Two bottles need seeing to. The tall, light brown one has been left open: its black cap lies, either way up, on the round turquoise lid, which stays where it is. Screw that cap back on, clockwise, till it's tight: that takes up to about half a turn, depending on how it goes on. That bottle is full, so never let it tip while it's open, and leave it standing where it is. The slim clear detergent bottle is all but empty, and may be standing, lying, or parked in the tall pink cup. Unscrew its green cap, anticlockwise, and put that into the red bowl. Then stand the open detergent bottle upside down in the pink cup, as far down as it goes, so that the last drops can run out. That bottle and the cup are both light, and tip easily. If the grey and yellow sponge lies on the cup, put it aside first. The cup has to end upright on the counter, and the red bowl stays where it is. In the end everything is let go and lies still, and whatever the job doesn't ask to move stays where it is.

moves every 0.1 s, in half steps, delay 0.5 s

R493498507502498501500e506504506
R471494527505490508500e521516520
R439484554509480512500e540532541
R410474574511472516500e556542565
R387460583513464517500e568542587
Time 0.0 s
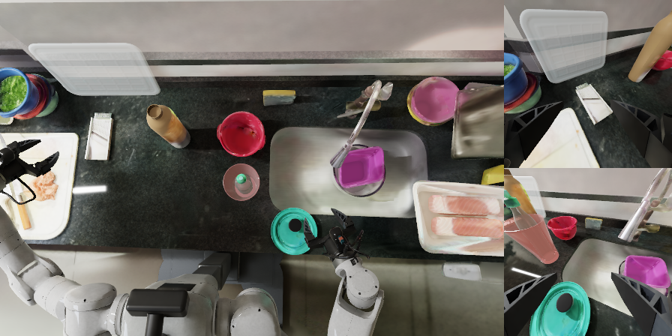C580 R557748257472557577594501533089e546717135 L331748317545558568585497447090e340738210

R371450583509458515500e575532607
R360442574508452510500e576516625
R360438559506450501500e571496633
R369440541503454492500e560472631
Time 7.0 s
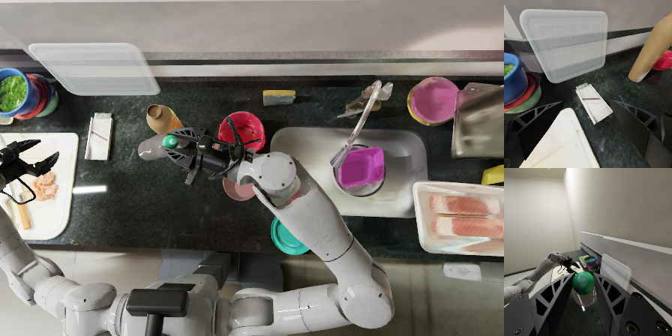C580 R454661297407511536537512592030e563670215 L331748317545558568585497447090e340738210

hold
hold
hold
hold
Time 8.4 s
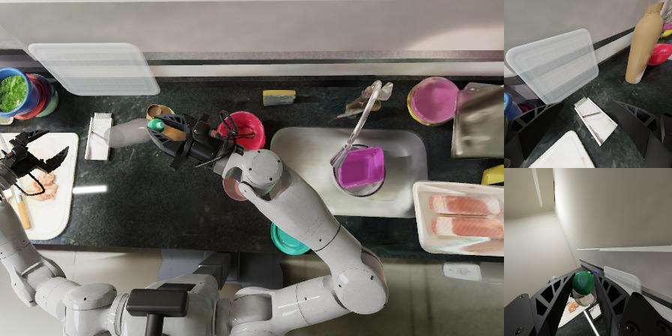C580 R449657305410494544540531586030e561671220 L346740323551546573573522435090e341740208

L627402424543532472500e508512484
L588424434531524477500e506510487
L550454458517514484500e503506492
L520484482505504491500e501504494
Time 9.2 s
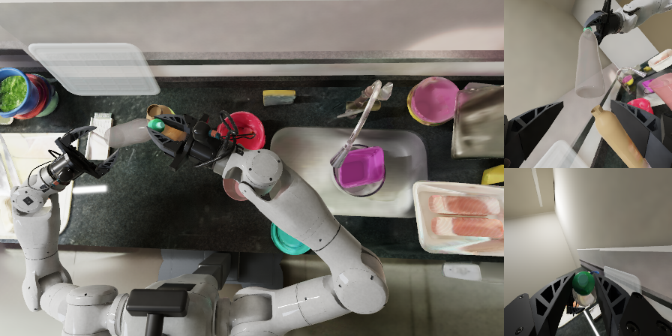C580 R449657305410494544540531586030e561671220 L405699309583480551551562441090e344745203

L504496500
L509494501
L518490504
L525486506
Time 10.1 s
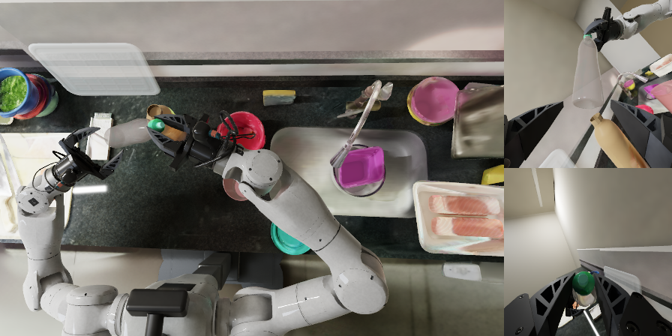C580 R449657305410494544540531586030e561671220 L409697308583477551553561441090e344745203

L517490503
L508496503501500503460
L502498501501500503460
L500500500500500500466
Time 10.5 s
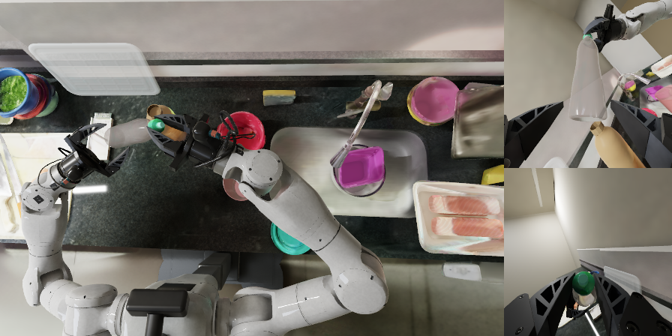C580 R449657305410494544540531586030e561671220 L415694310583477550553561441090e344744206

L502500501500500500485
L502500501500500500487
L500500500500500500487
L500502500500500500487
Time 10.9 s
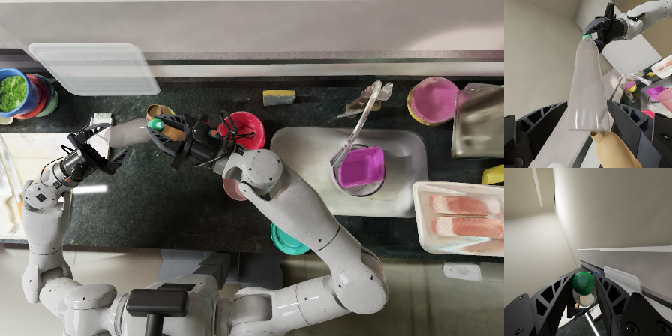C580 R449657305410494544540531586030e561671220 L417692310583477550553561441067e344744208

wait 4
R500500500504496500490 L500500500494504501490
R500500500510490499490 L500500500490510501490
R499500502517482499490 L500500500482518503490
R499498502523478498490 L500500500476524504490
R501498503525476497490 L500496500475526506490
R501498503527474498490 L500496500474526505490
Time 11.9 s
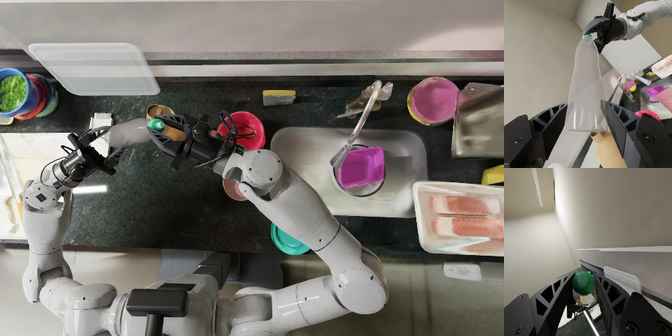C580 R449657305410494543540530587030e561671221 L417692310584477550552561440056e344743209

R501498506527474498490 L498494499474526505490
R500496504528476496490 L497492501474526505490
R500494504528476496490 L497490501476526504490
R501494503527474498490 L500490500477526502490
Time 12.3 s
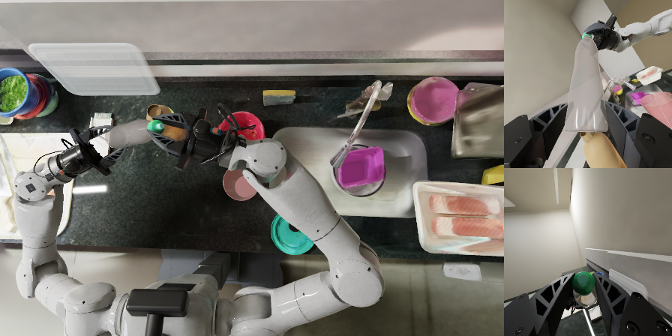C580 R448657303405491529527517595030e560672224 L418693310591485540541552425056e342739214

R509488505522480499490 L500492500480520502490
R514482504516486501490 L502490501486514500490
R518478502509494501490 L500490500493508500490
R521478501 L500492500e493484503
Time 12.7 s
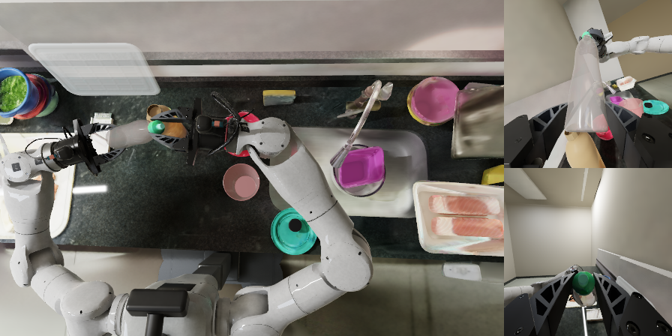C580 R448657303401490507508497600030e555672232 L418694309597495523523536410056e342733224

R522478499 L500494500e489484495
R516482501 L497496501
R517482499 L497496501
R520478498 L497496501
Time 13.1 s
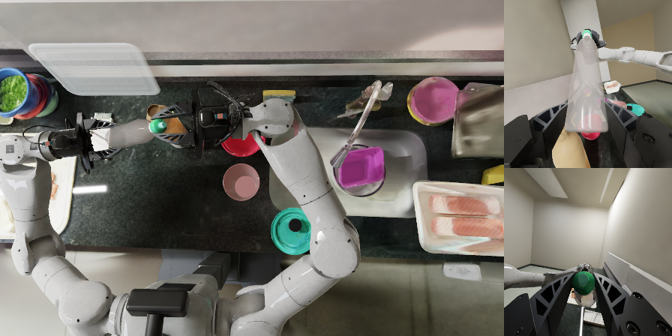C580 R450655303401491492494483598030e549671237 L418694309599499511511524403056e344729231

R523474500
R517482499
R515484498 Le490486494
R515482498 Le488484493
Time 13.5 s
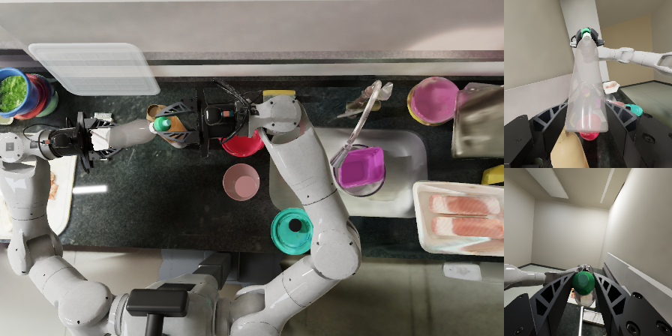C580 R453652302401492492494482598030e550671237 L418693309600499510510523403056e344727232

R517482499
R514484500
R513484498
R510488499
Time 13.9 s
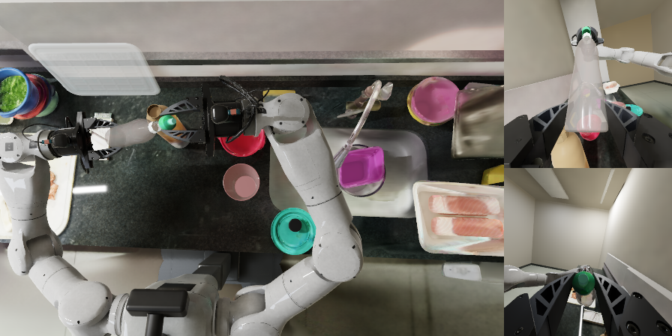C580 R457649302401491492494482598030e550670236 L418693309600499510510523403056e344727232

R510488499
R510490499
R510488499 Le491488495
R509488501 Le491486495
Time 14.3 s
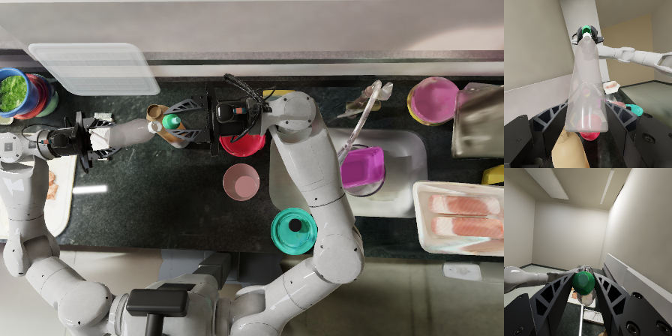C580 R460646302401492492494482598030e551670235 L418693309600499510510523403056e343725231

R509488501
R507490500
R506492499
R506492499
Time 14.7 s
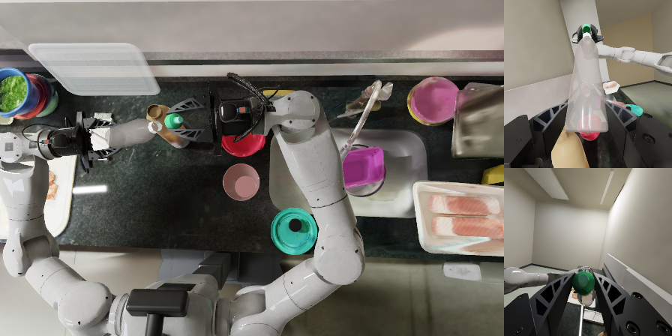C580 R461644301401491492494482598030e551670235 L418693309600499510510523403056e342725231

R506492499e503510502
R506492499e505510503
R506492501
R506494501 Le493488496
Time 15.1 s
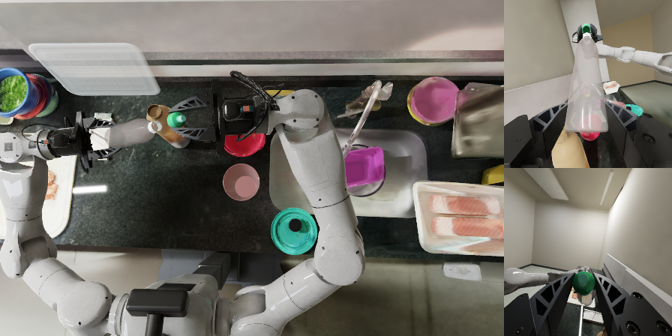C580 R463643302401491492494482598030e551669235 L418693309600499510510523403056e341724230

R507494500 Le491488495
R507494500
R507492500
R506492499
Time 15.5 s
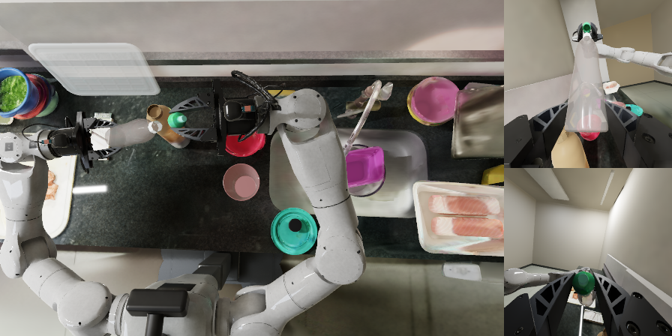C580 R463642301401491492494482598030e551670235 L418693309600499510510523403056e341723230

R506492499
R504494500
R503496502
hold
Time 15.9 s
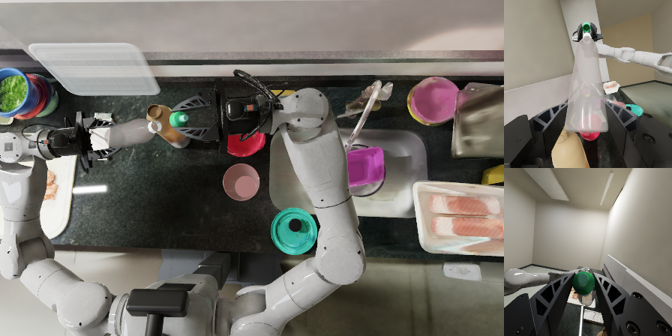C580 R464641301401491492494482598030e551670235 L418693309599499510510523403056e341722230

hold
hold
hold
hold
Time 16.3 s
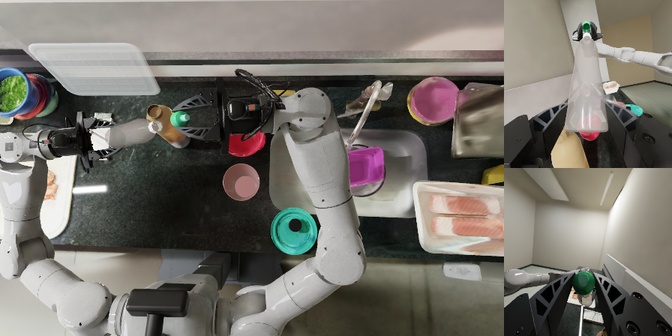C580 R465640301401491492494482598030e551670235 L418693309600499510510523403056e341722230

hold
R488536523492504490490e494500506
R463638578472518466490e477502526
R449778635449534433490e456508548
R469710589464522452490e466508536
R495764580463526435490e455512543
R547878591454542396490e434518558
R539788550465526424490e448518546
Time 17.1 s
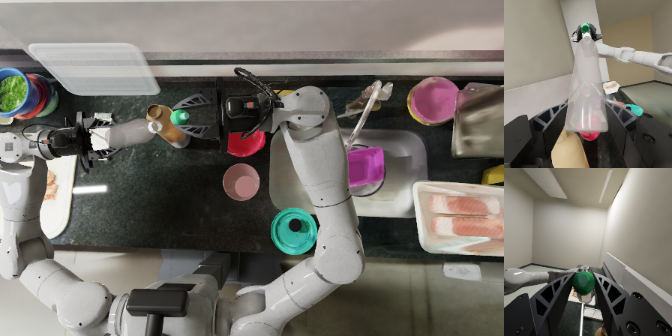C580 R463646305400497496496487599030e550670236 L418693309600499510510523403056e341722230

R584750519476520424490e450522539
R648774519480526399490e438526544
R605698497482514430490e454524533
R592616496492506448490e465518523
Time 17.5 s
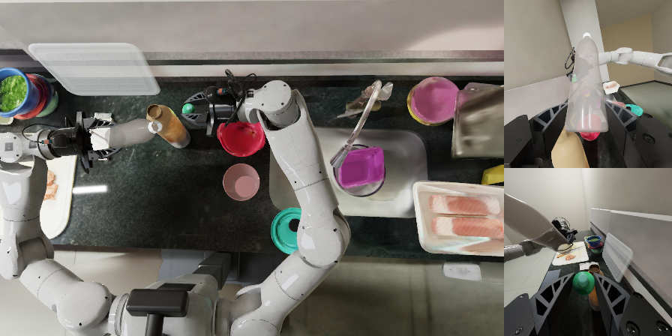C580 R459688324407535511515510598030e543671243 L418693309600499510510523403056e341722230

R588582505499506452490e472512515
R549558493495504474490e484510511
R508510498
hold
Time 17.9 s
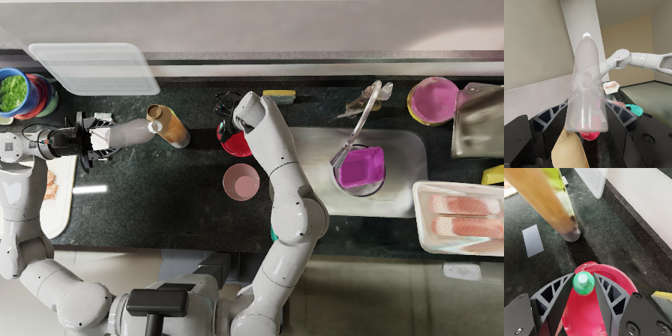C580 R480758332458590512546510588030e530676253 L418693309600499510510523403056e341722230

hold
hold
R503532502e499514506
R503590502e491544518
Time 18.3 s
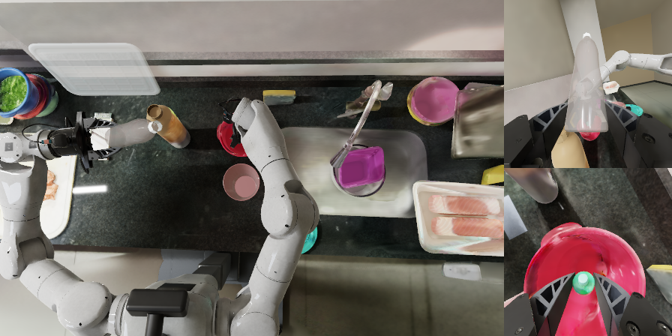C580 R492771332481598510550500587030e525679256 L418693309600499510510523403056e341722230

R503610495e490554520
R502564489e494530510
R500514500
hold
hold
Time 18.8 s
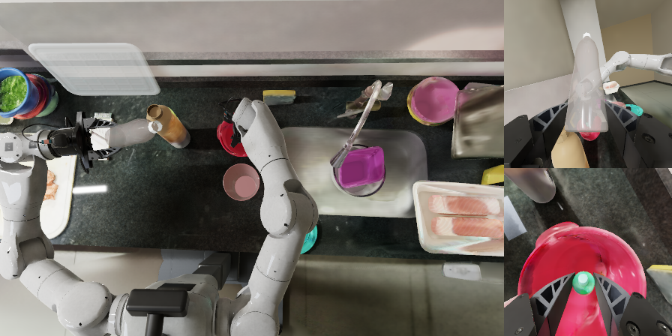C580 R493775333481598511550500586030e525681257 L418693309600499510510523403056e341722230

hold
hold
R500500500500498500514
R500500500501498498513
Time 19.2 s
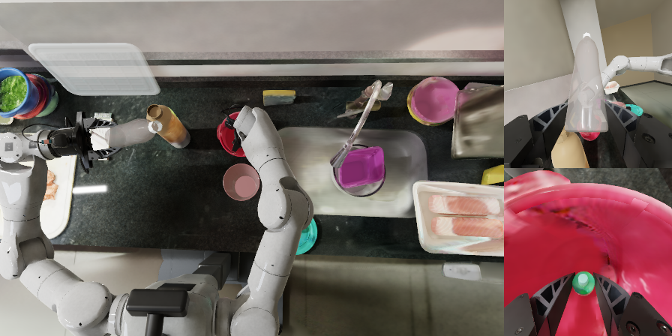C580 R493786332481598510550501586030e524686259 L418693309600499510510523403056e341722230

R500500500501500498510
hold
hold
hold
hold
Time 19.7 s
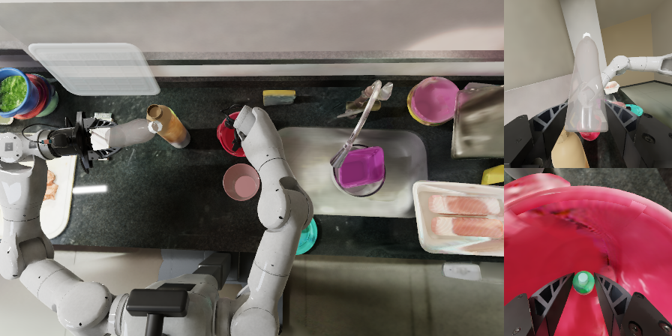C580 R493786332481598510550500587037e524686259 L418693309600499510510523403056e341722230

R500480500
R500460500
R502422504502500501540
R503398502500500500540
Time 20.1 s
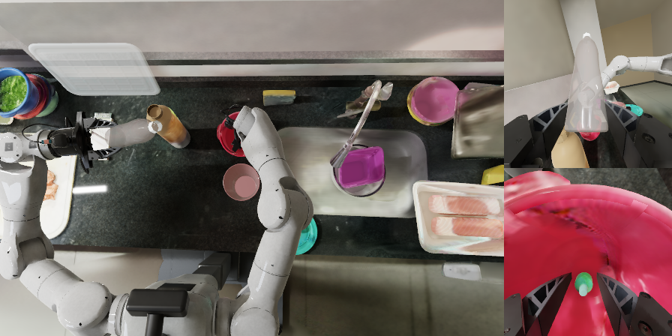C580 R493786332482598511550500587042e524686259 L418693309600499510510523403056e341722230

R504382505502500501534
R503384502503500499515
R503382502501500498505
R501382503
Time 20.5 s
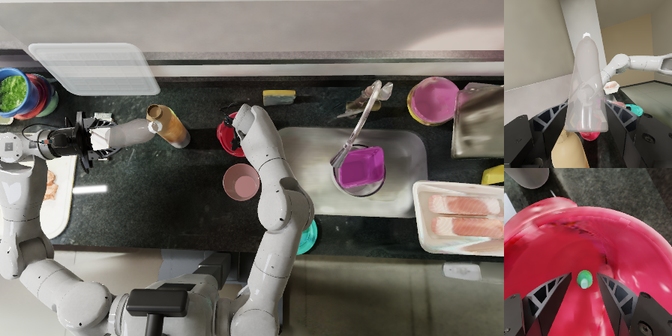C580 R492781332482598510550500587049e524683258 L418693309600499510510523403056e341722230

R501382506
R503384507
R504412505
R503438507
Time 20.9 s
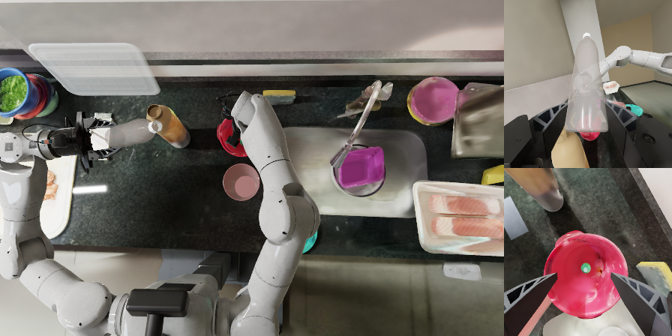C580 R493758331481598510550501587088e524671253 L418693309600499510510523403056e341722230

R503474502
R502490504
hold
hold
